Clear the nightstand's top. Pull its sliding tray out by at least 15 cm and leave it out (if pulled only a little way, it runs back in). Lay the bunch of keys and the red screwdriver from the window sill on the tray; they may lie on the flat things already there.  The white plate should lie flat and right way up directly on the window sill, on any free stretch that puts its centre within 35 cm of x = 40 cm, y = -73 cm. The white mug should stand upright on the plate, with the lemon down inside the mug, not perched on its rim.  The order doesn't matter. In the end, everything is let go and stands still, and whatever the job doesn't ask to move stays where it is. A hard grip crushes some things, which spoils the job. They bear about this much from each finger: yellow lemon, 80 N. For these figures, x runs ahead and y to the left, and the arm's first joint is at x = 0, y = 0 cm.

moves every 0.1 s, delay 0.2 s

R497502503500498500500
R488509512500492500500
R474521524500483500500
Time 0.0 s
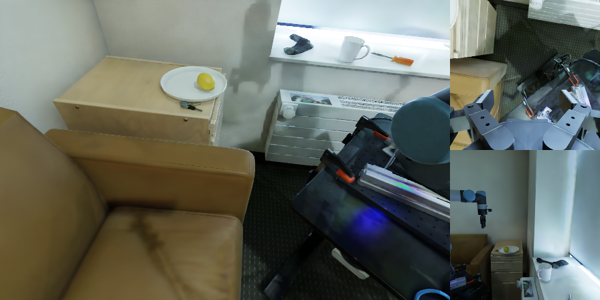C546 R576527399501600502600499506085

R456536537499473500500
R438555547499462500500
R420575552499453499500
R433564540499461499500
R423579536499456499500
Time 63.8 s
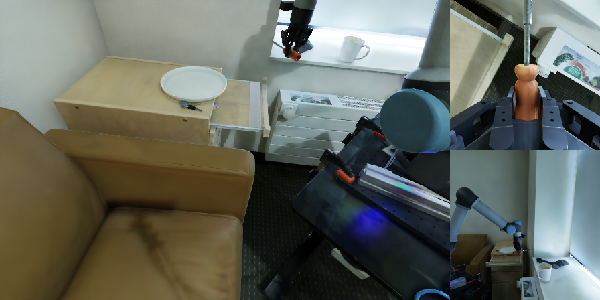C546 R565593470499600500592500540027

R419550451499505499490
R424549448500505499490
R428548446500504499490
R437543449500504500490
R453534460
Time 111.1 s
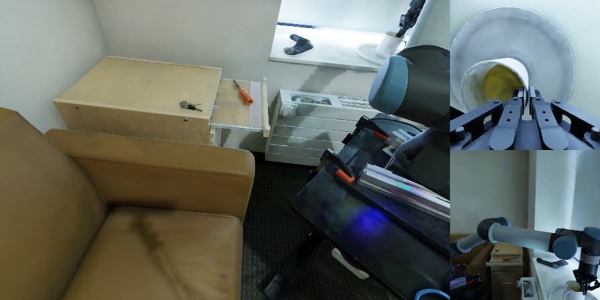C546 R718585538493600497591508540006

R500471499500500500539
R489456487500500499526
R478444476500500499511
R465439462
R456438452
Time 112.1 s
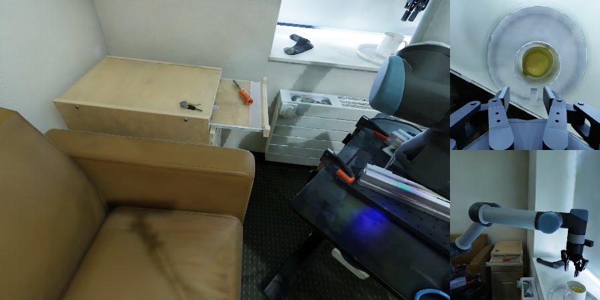C546 R706562524494600497592507540045

R458458455
R457457453
R456456452
R451452447501499499500
R447448443
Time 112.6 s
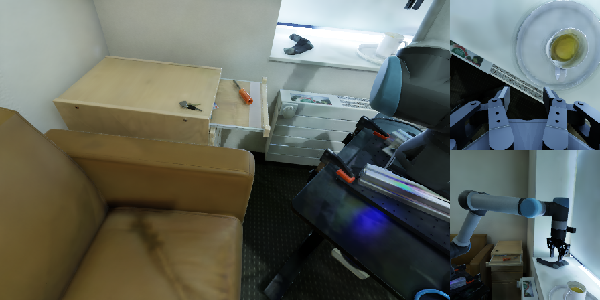C546 R692549510494600497591506540045

R458459455
R457458453
R456457451
R451452446500499499500
R447449442
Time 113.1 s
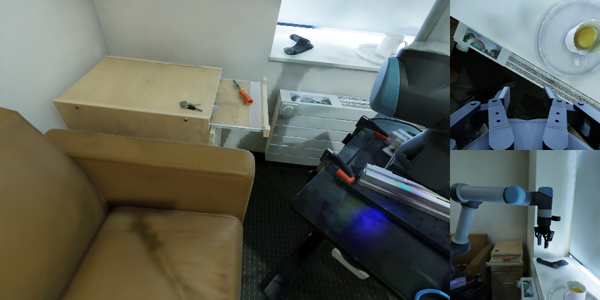C546 R678535496495600498591505541045

R458460454
R457459453
R456458451
R451453446500499499500
R447449442
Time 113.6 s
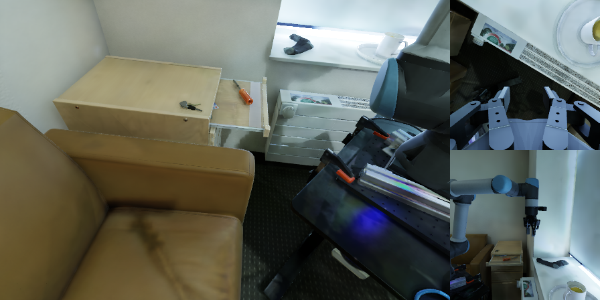C546 R665521481496600498591505542045

R459460454
R458459453
R456458451
R465467461
R475477471
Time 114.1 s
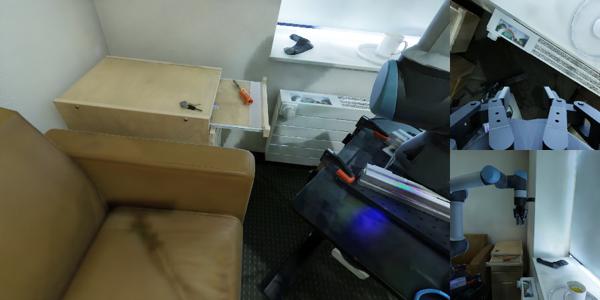C546 R651508467496600498590504543045

R485487482
R492494490
R496497494
R498499496
R499500497
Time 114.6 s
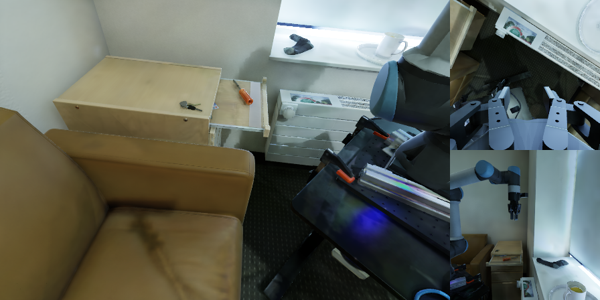C546 R645502460496600498590504543045

hold
hold
hold
R497503504500499499500
R487508512
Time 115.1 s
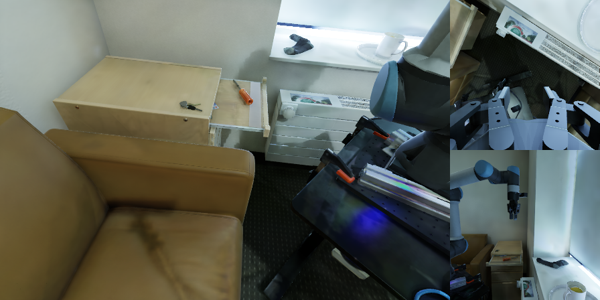C546 R644502459497600498590504543045

R471517523
R450529537
R426542548
R399556556
R414547545
R392558544500499499500
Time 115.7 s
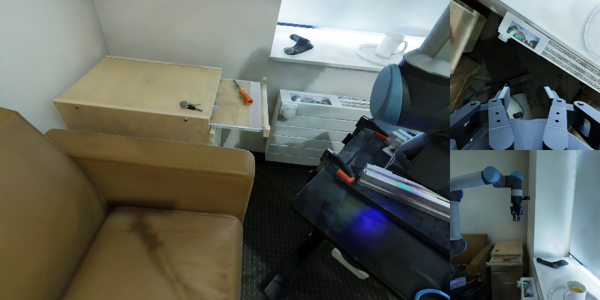C546 R628511470497600498590503543045

R368569538
R390558529
R363571521
R396554512
R367569502500499499500
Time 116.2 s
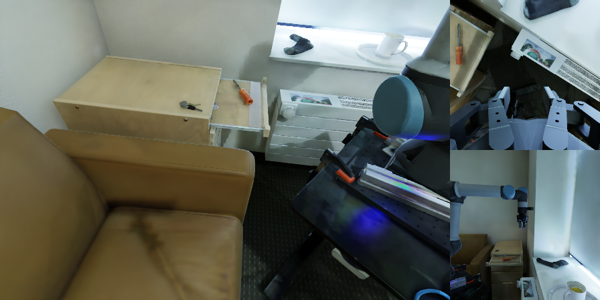C546 R597527480498600498590502544045

R397554498
R365571485
R396556485
R365573467
R396557471
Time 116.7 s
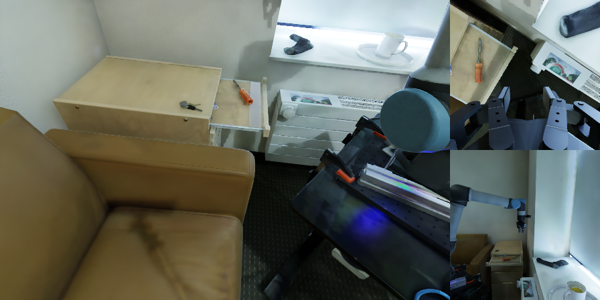C546 R561545480499600498589502545045

R369574450501499499500
R400558459
R377574436
R407558448
R389572425
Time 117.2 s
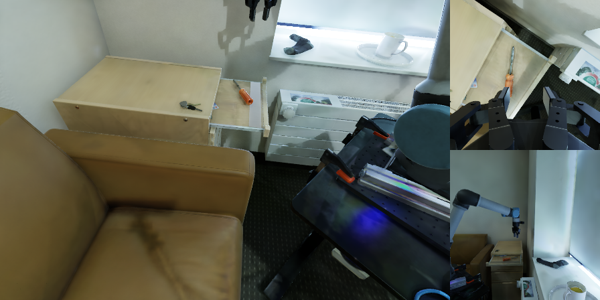C546 R523565467500600499589501545045

R417556440
R404568419
R428552437
R420562419
R419566407500499500500
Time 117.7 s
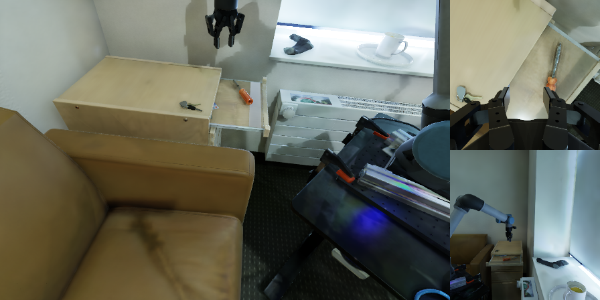C546 R497582449500600499589500546045

R436554424
R440554420
R451548428
R462539441
R474529458
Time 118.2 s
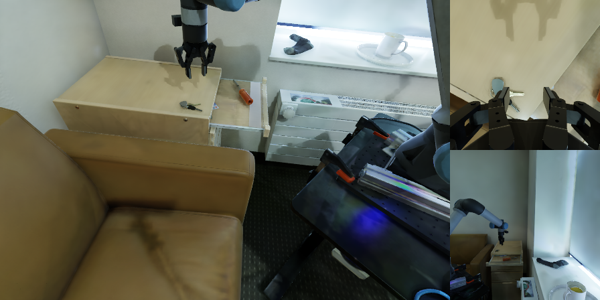C546 R477598425500600499589500546045

R484519474
R492512486
R496507494
R498505497
R499504499
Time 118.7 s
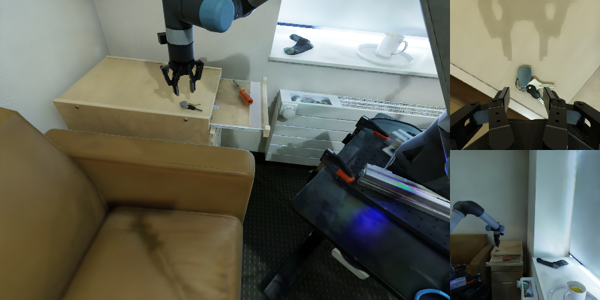C546 R470604414500600499589500546045

R499502500
hold
hold
R500499501
R500498502
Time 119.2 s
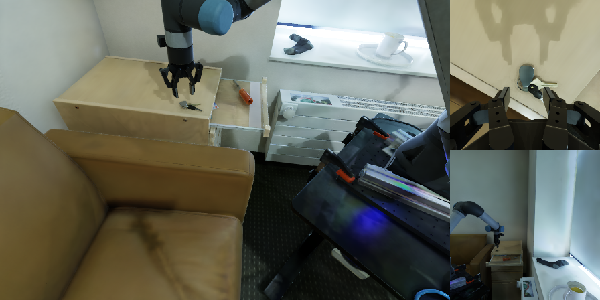C546 R470605414500600499589500546045

R500498502
R500498502
R500498501
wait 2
R497501505501501500491
R495504509501502500491
R494507513501503500491
R493509514500504500490
R494511515500504500500
R494511514500504500500
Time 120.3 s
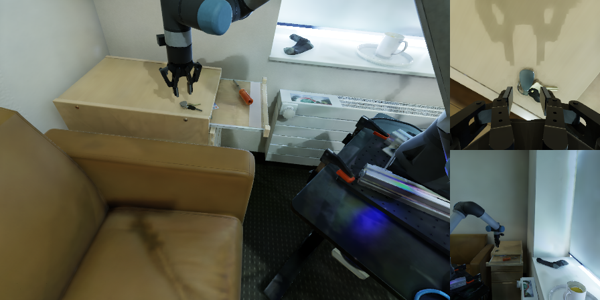C546 R469606417500600500590500545036

R495510511500503500500
R497511507
R498512504
R499512502
R500513500
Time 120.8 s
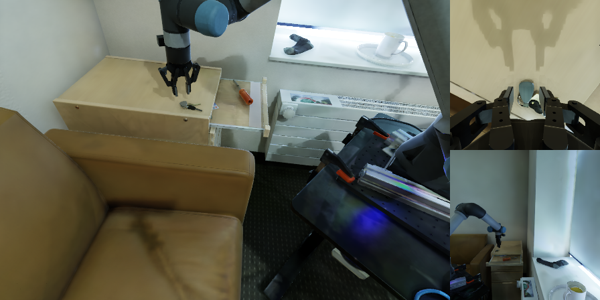C546 R467608420499600500591500542035

R500512500
R500512500
R501512499
R501511499
R501510499
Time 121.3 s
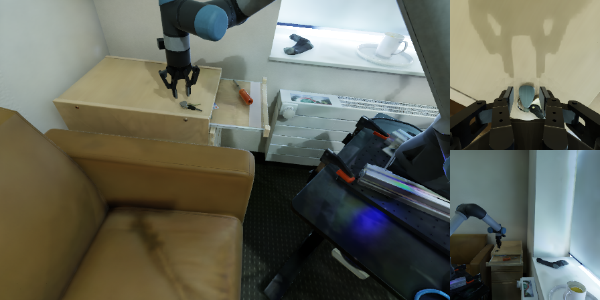C546 R467610420499600500591501542035

R501510499
R502510499
R502510499
R502509498
R502509498
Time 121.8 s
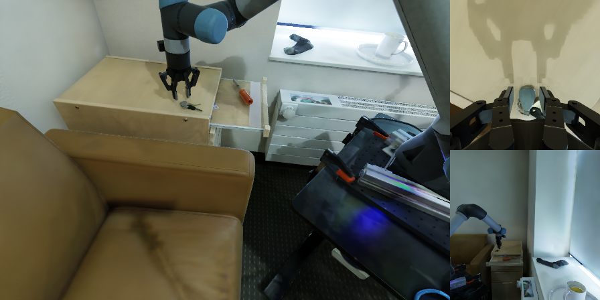C546 R467612421499600500591501542035

R502509498
R502509498
R502509498
R502509498
R502509498
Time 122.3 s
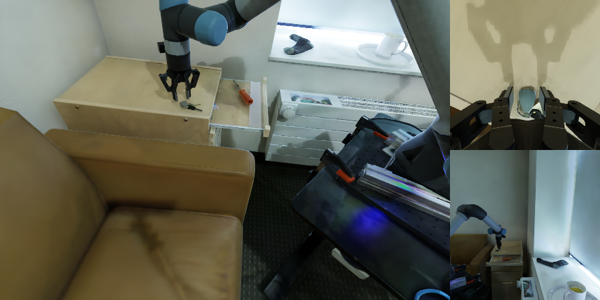C546 R467613421499600500591501542035

R502510498
R502510498
R502509498
R502507498
R502506498
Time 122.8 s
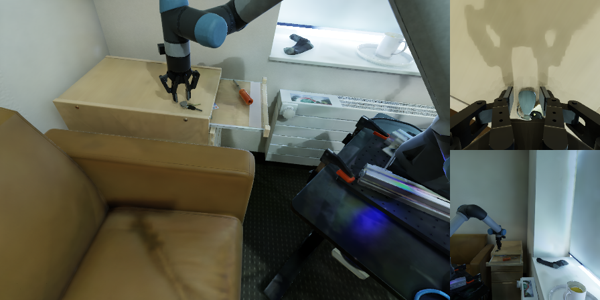C546 R467614421499600500591501542035

R502506498
R502505498
R502504498
R501502499
hold
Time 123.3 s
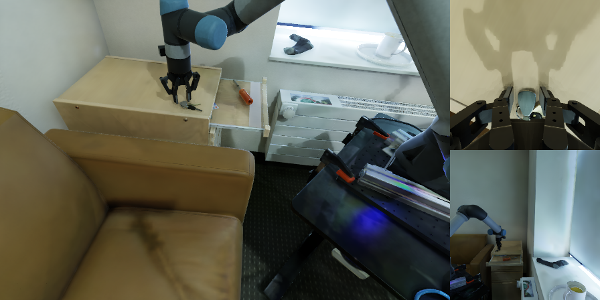C546 R467616420500600500591500542035

hold
hold
hold
R499499500500500500465
R499498500500500500465
R499498500500500500465
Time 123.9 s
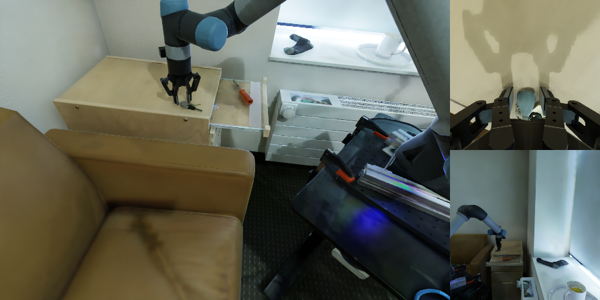C546 R467616420500600500591500542035

hold
R500499500500500500477
R500499501500500500477
R500491501500500500477
R500484501
R502469501
R505457502
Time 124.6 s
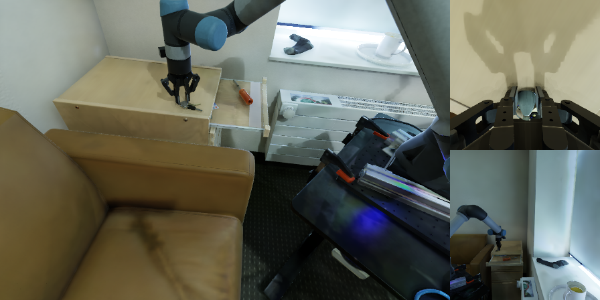C546 R467616420500600500591500542023

R514449503
R524445505
R522457504
R518470503
R511483502
